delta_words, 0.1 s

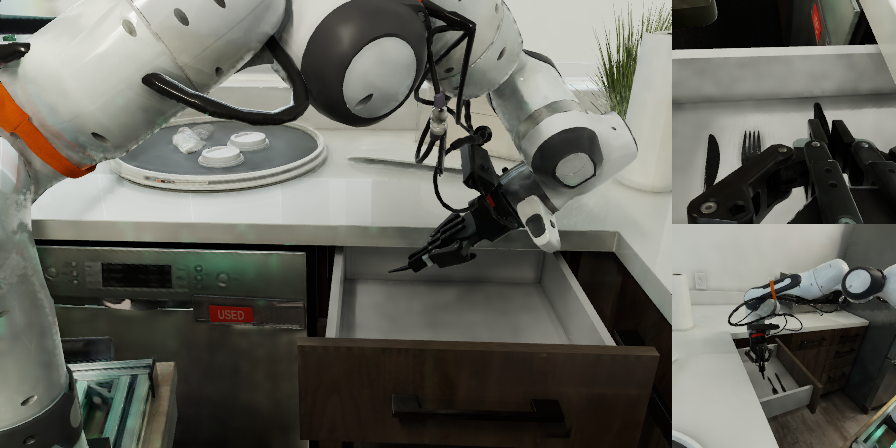R 127 453 884, -77 62 12, 14 -3 99, 10. Camera 667, 0 40 91, 100 0 0

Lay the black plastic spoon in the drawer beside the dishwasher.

R right 7 down 37 near 15 tipnear 2 ccw 1 close 9
